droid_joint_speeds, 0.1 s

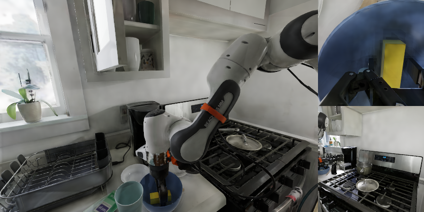R joints 30 38 19 -107 -19 141 -9, 412 474 18, -2 -2 -100, -94 33 1, 56. Camera 53 673 481, 85 -48 -23, -50 -86 -4

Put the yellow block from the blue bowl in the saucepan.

[-0.02, 0.01, 0.02, 0.03, 0.01, -0.04, -0.02, 0.37]
